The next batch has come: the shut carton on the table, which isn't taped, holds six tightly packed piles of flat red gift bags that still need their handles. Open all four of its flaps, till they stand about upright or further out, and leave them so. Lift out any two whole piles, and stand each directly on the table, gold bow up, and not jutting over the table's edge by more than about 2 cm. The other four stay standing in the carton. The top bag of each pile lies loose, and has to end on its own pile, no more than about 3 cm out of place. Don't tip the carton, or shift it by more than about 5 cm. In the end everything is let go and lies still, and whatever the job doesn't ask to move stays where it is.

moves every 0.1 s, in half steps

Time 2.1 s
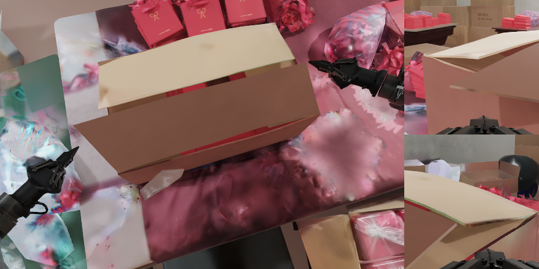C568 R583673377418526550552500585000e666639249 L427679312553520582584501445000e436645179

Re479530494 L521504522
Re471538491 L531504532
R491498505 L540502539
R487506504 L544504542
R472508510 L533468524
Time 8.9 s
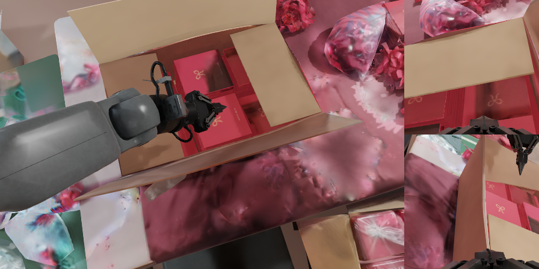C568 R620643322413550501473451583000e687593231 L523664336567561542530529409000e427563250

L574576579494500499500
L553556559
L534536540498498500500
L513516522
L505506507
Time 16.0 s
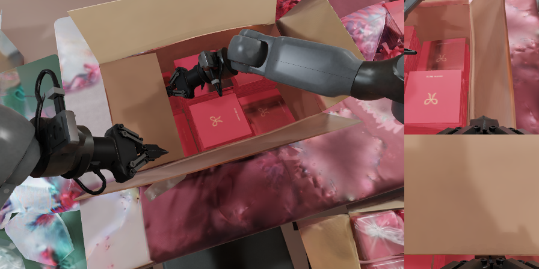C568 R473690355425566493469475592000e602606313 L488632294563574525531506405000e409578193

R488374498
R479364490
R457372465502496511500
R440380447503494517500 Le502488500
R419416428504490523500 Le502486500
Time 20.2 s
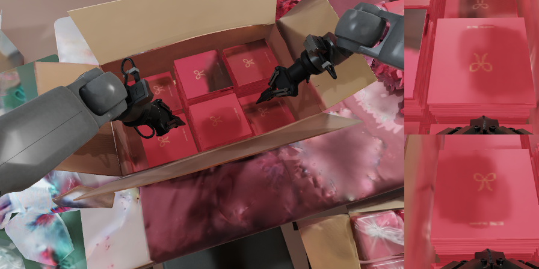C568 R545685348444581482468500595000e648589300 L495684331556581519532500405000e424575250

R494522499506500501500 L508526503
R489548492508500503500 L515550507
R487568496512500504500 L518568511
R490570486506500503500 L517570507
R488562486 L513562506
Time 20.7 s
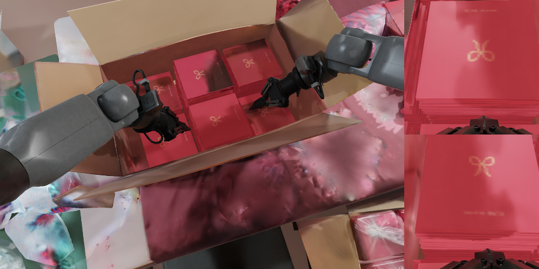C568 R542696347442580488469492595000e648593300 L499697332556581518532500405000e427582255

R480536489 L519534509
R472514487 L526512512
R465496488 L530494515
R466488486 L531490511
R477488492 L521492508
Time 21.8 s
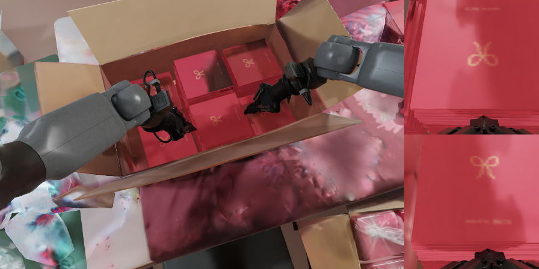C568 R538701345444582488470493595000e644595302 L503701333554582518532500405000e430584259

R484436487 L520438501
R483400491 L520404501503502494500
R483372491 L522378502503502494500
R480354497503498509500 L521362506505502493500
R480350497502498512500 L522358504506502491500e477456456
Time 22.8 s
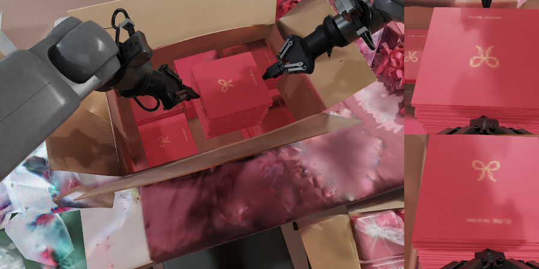C568 R538647343436575485470494595000e656579294 L504647332562575521533499406000e421564240

R490356464499496518500 L531362473509504481500
R492386464500496514500 L531394475507504485500
R489414470500496512500 L527424482506504489500
R484450475499496508500 L524458488503504492500
R483470479499494506500 L521474495503504494500
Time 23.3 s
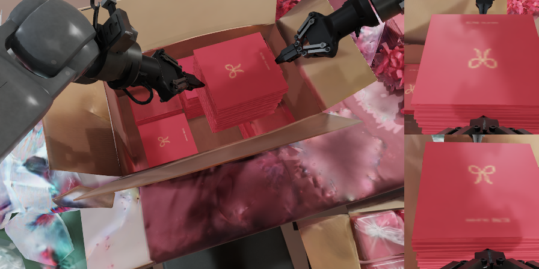C568 R540627340430570485471492595000e661575289 L506627327569568524533500406000e417561231

R483480479499494506500 L521482497503504496500
R483480481499494506500 L521482497503504496500
R481482481499494506500 L519482497503504496500
R481482481499494504500 L519482497503504496500
R483482481499494504500 L518482499
R483482481499494504500 L518484499
R481482481499496504500 L518484499
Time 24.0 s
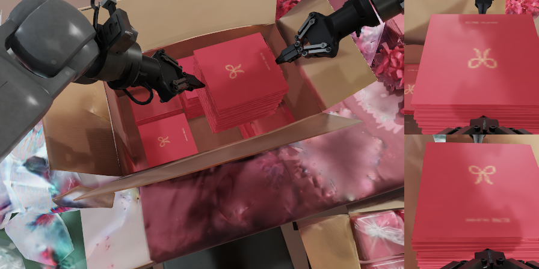C568 R540627340430570484471492595000e661576289 L506627327569568524533499406000e417561231

R481482481499496504500 L518484499
R483480481499494506500 L518484499
R483480479499494506500 L518482499
R483482481499494504500 L518484499
R483482481499494504500 L518484499
R483482481499494504500 L518484499
R481482481499494504500 L518484499
R481482481499494504500 L518482499
R486472473499494506500 L524472492505504495500
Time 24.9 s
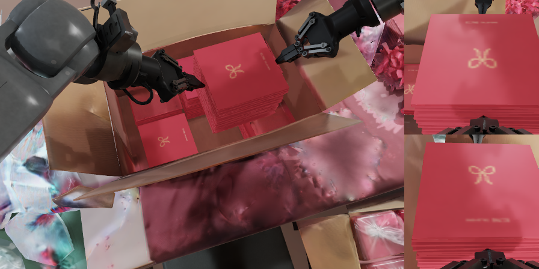C568 R540626339430570484471492595000e662576288 L506626327569568524533499406000e417561230

R491462466499494506500 L529462485505504495500
R505434444497494508500 L543436462506502491500
R516414430496494510500 L553416448506502489500
R527408413500494512500 L565414428506506489500
R533416400500494512500 L571422414506506489500
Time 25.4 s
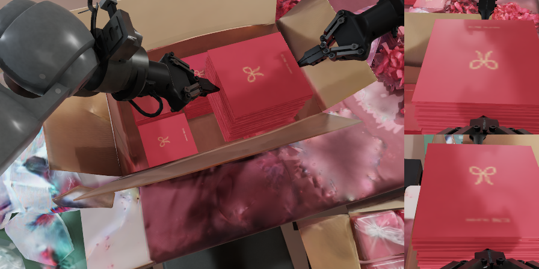C568 R547614328428567483471493595000e669576279 L513613316572564526535499406000e415561221

R537442389498494510500 L573448401505506493500e494484448
R538464383499494506500 L574470397505508497500e498482451
R539478377499492506500 L575486391502508498500
R537482376501492506500 L575490393501506496500
R539486377499494504500 L577488393503508494500
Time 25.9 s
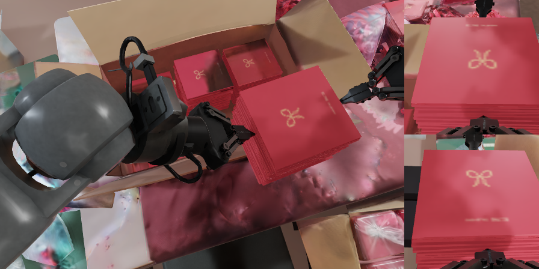C568 R559609308426565484472492596000e681584260 L525610295572564526535499406000e413561210

R539488375499492504500 L574484395505508495500e502482464
R541516387500492502500 L575512413504506499500e511466486
R543546402500492500500 L574540431
R533580435498492500500 L564574466500504500500
R525604462496492499500 L554594495500504500500
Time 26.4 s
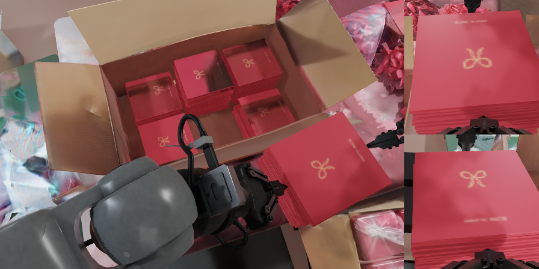C568 R572618291427567486472489595000e686596237 L540620275572565524532500405000e414557210

R521614471494494499500 L547602512500502502500e535462607
R519612471494494499500 L542600513500500502500e540476614
R517612472494494499500 L540600517500500502500
R516612476492494499500 L539600521500498500500
R515612482492496499500 L538602527500498500500
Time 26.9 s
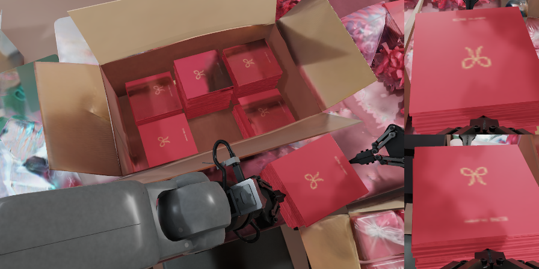C568 R581648293430570487471489595000e686596227 L549650277568570522531500405000e424554240

R512610488494496499500 L536602530500500502500
R507610495494496497500 L530602537502500502500
R504610503495496495500 L527604543502498502500e543576580
R499610504497494495500 L523606544500498502500e541582568
R499612506497494495500 L525604547500498502500
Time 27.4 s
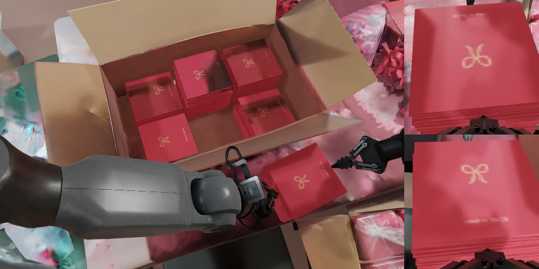C568 R587682299434574488471490595000e686591237 L554683284563575520531499405000e437572264

R495598495496494499500 L518590535
R488584484496494501500 L514576523
R486556477496496501500 L512550514
R486534477496494501500 L512528512
R482524485497496504500 L512518512
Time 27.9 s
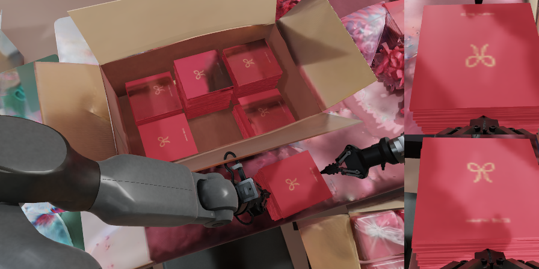C568 R588700299436576487470491595000e684588249 L554701286562576520532499405000e442584271

R482524487497496504500 L514518511e505528505
R496512489497496504500 L501508504
R506500491497496506500 L486500498
R517500497 L473502493
R529504507 L467504490
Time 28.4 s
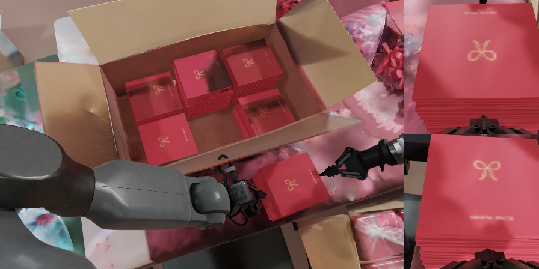C568 R590702299434574484468492594000e683588252 L552703286564574521532500405000e440587269

R521502508 L481504493
R508500503 L494500497
hold
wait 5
R502468498 L494470497
R503438496 L487440492
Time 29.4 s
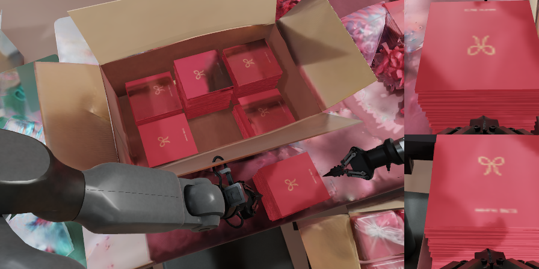C568 R593701298435574483468493595000e684588250 L549701285564574521532500405000e438584267

R501390504501500504500 L480398485503500496500
R504360503501500506500 L477368478
R488348510505502509500 L469356479501500496500
R472350508505502509500 L464356484503502494500e432428373
R453356504505500509500 L452360494e431448353
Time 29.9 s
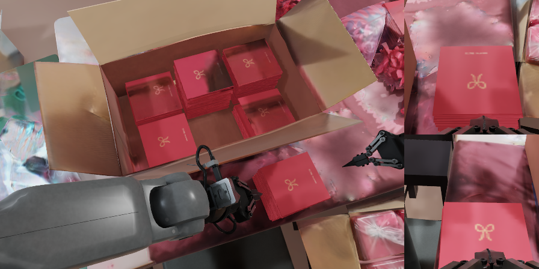C568 R590665297431570482469494595000e686593233 L540666280566572521531500405000e422564242

R436362506503500507500 L447362501503500494500
R428368506503498507500 L440364506503498494500
R424370508503496507500 L434368509
R406404531504496501500 L412398530501498506500
R387436556507496497500 L392428553500498512500
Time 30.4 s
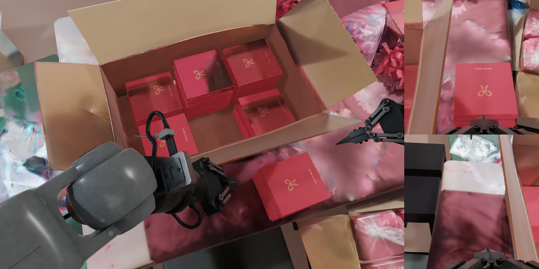C568 R573637300428567483471493595000e686592242 L524638281566572520530499405000e413559209

R379472571505496493500 L374464572497496518500
R379494581506496489500 L369488582496496522500e517452505
R379516581504496488500 L367504581494496525500e528436529
R377530579502496488500 L365512581491496527500
R394568567502496488500 L378544577490496533500
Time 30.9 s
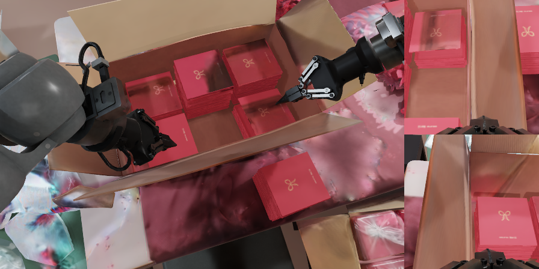C568 R540637323433573486470491595000e668578281 L489637300547587516531501405000e419548213

R405596557502496488500 L391576571488496537500
R426626542500498486500 L412602556486498538500
R435636536502498488500 L420614554485498540500
R440640531502498488500 L427618549485500540500e567492633
R444640531500498488500 L429618549485498540500e575506634
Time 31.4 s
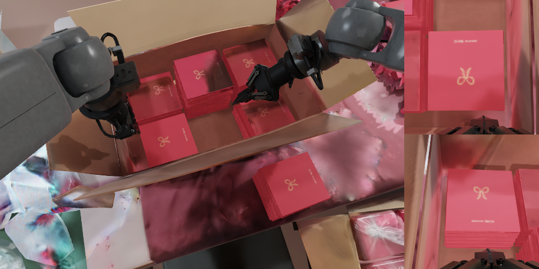C568 R524663335440579489470491595000e649580300 L469660314516598506531501405000e431541239

R454606521499498492500 L445590536489498531500
R467576515501498494500 L461562526492498521500
R483536507 L477528514496498510500
R494514501 L495510505e514498514
Le509494506
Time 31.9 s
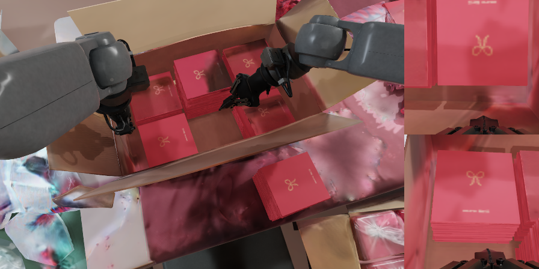C568 R518679339443581488469492595000e638585306 L460674319500600500532500405000e440544254

hold
hold
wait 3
R502508500 L500514500
R502516500 L500530500
R504534499 L501564496
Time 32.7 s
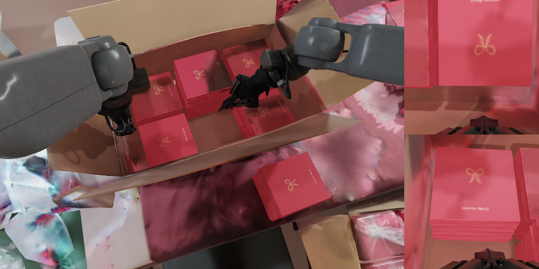C568 R518682339443581489468491594000e637587306 L460678320500600501532501405000e440547257

R504548499 L503588496e514542541
R509566497 L503602492e515550545
R509578497 L497602491
R509582497 L497590491
R507582495 L501576494
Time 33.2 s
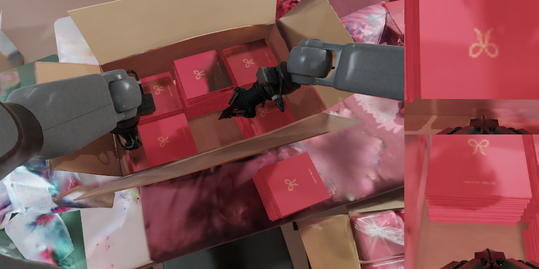C568 R519697340443581489468491594000e635593307 L460700319500600501532500405000e442559265

R499582494 L502566500
R491582490 L502562498
R489548490 L512536502501500494500
R491518492 L523512506504500488500e500508502
R490500500 L532500513507500483500e491504494
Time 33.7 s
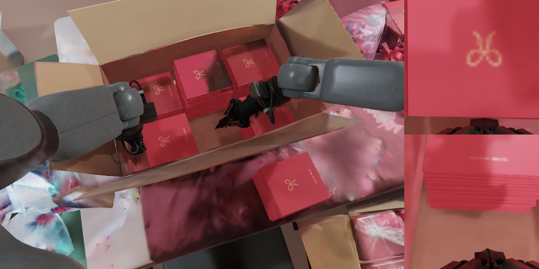C568 R518711338443582488468491594000e630600308 L463711320506600502532501405000e442567268

R492498499 L538500512505502481500
R492498499 L550500514506500477500
R490496498 L553500513508500475500
R490496496 L549502512508500475500
R490496496 L549502512508500477500
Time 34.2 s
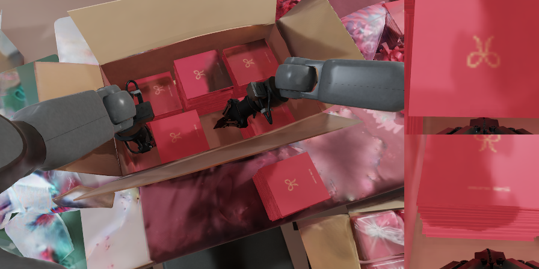C568 R516711338443582489468491594000e629600309 L474711324525596509532501405000e438570265

R485496495 L541498511504500487500
R477492492 L529496507
R473492489 L525494506
R473490489 L527494507
R483492493 L520496503
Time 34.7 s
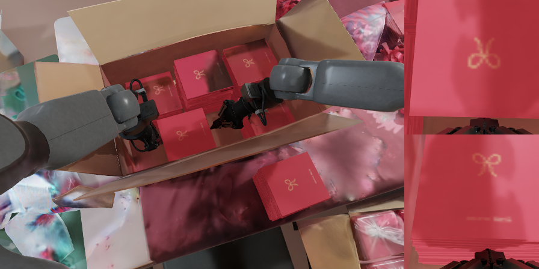C568 R513711337444582489469491595000e627601309 L478711326528596510532501405000e438571265

R485492493 L518496501
R485492493 L518496501
R485492493 L518496501
R485484493 L518488501
R485478491 L518482501
R486456489 L518462499
R486436488 L518446499
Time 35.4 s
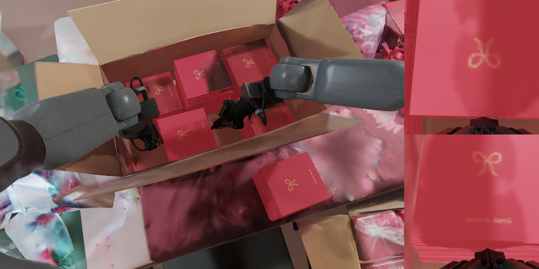C568 R514708336445583489469492595000e628598309 L478706325527596510532501405000e437568263

R485398491 L518412499e480454464
R483372491 L519388497e475442453
R482354497499500508500 L520370503506502487500
R484350497498498510500 L522368504508504479500
R482348497497496516500 L520366503511502467500
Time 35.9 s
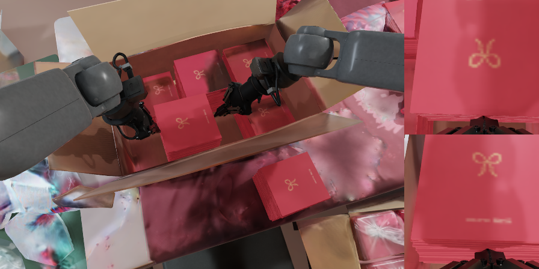C568 R514680335443581487469494595000e636587307 L478679324536592512532499405000e429556249

R484348499495498517500 L521364508515502460500
R485348491495498517500 L522364500516502462500
R487348484495498517500 L523362496516502466500e453506407
R492352472493498517500 L529364485515502470500e459510406
R494356464493496517500 L530368479516504474500
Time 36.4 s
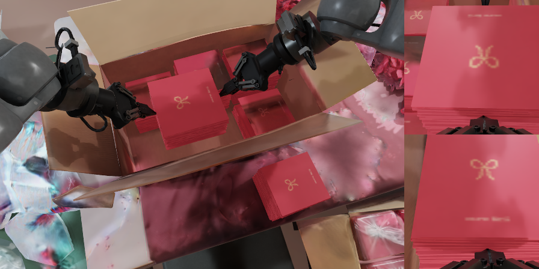C568 R514648333435574482470497595000e644578303 L480647321560577522533501406000e418555227

R493386468494496513500e521462481 L530398479513504482500
R492416474496496512500e512466486 L527426486511504486500
R492452476499496506500 L526458488506504491500
R489474480499496504500 L523478496503504494500
R487484482499496504500 L521486497
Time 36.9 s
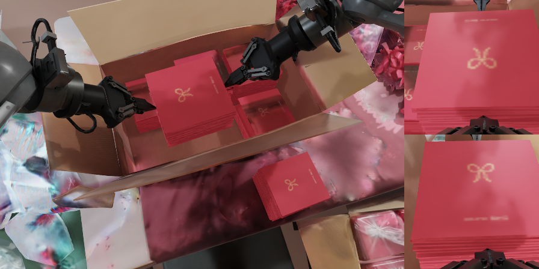C568 R515636331432571481470497595000e647573300 L481636319565572526533504406000e415556218

R487484482499496506500 L518488499
R487484480497496506500 L518488499
R487484480497496504500 L518486499
R487484482497496504500 L518486499
R487484482499494504500 L518488501
R485484481499494504500 L518488501
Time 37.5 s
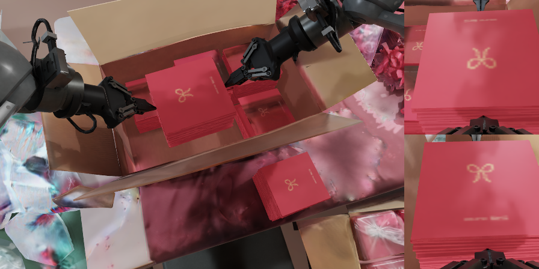C568 R515636331432571481470497595000e647573300 L481636319565572525533503406000e415556218

R485484481499496504500 L518488501
R485484481 L518486501
R485484481499496504500 L518486501
R487484480497494504500 L518486499
R487484480497494504500 L518486499
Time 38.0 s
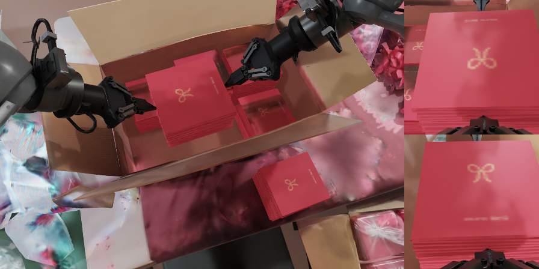C568 R515636331432571481470497595000e647573300 L481636319565572525533503406000e415556218

R485484483499496504500 L518488499
R485484483 L518488501
R485484481499496504500 L518486501
R485484479499496504500 L518486499
R485484479499496504500 L518486499
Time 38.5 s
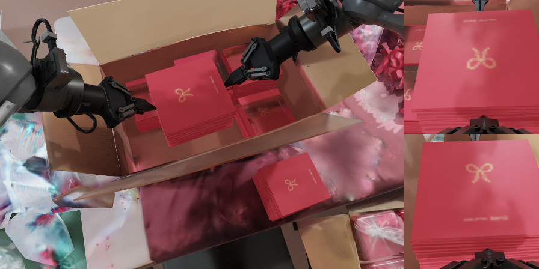C568 R515636332432571482471497596000e647573300 L481636319565572525533503406000e415556218

R487484480497494504500 L518488499
R487484480497494504500 L518486499
R485484483499496504500 L518486499
R485484483499496504500 L518486501
R485484481499496504500 L518486501
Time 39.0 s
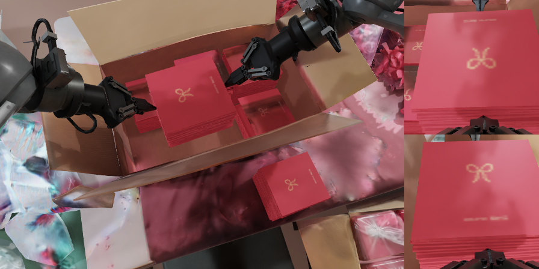C568 R515636332432571481471497596000e647573300 L481636319565572525533503406000e415556218

R485484479499494504500 L518488499
R485484479499494504500 L518488499
R489472470497494506500 L520476489505502493500
R490460460497496508500 L524464480506504491500
R495432434494496513500 L528438456511504484500
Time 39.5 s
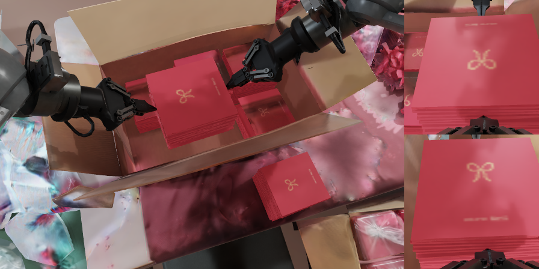C568 R516634328431570480471498596000e649572298 L482632316567569527533504406000e414559212

R500408417491494517500 L533418437516504476500
R505408395491494517500 L539424411516506478500
R509420384493496515500e555484448 L546436396513508482500
R515448373496494510500e554484446 L551460387508506489500
R518470367499494506500 L554478385505506495500
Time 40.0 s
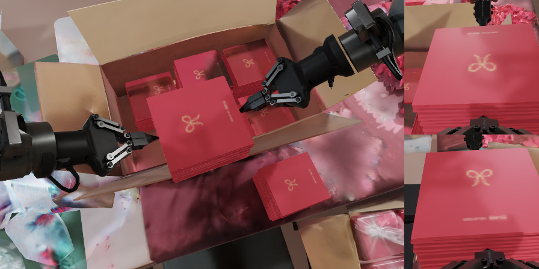C568 R519620309426563477471501596000e661571288 L485620296575558533535508407000e410579186

R520482366499494504500 L554486381505508495500
R521484362499492504500 L552484383505508495500
R519486363499492506500 L552490385505506497500e554624432
R517492361499494506500e540506444 L550498385504506499500e563596425
R508536390500494500500e522500467 L541550410499506504500
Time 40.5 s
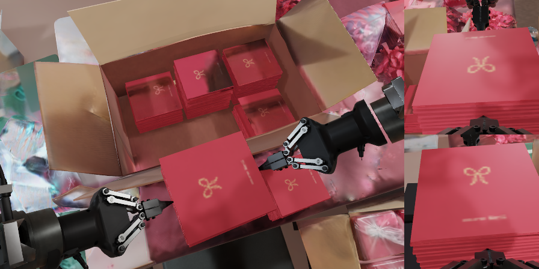C568 R527623280426564479472500596000e672575275 L493622268575557533534510407000e423615165

R501578419503492496500 L532592442497506508500
R493604446503492494500 L527614462495506507500e530486440
R491616456501492492500 L524620476495506507500e514462452
R490618460499492492500 L522622477493504507500
R492618460499492492500e454494557 L524618480493504507500
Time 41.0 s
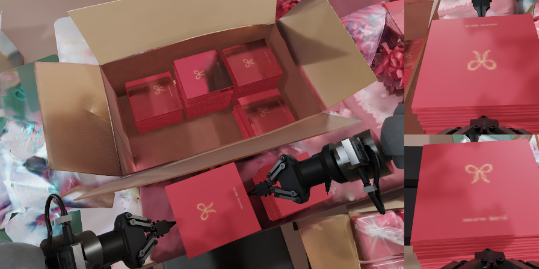C568 R527652276433572483472496596000e668576281 L493653263567567532534511407000e429614154

R491618468499494492500e443494565 L523616486493504505500
R488618474502494490500 L520616491493506503500
R485618481504494488500 L516616499495504503500
R482616487504494488500 L512616504495504503500
R479614492504494488500 L509616510495504503500e433436600
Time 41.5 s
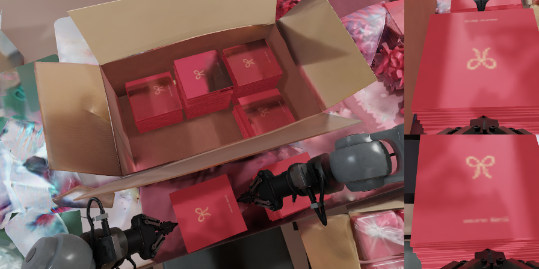C568 R527686278443581488471493596000e652580297 L492685266561573530533511406000e421607162

R477614494504494488500e399536568 L506616511495502503500e455486590
R478598486501494494500e417536551 L510600500
R485586481 L513588504
R489556482 L517554505
R487530482 L515526505
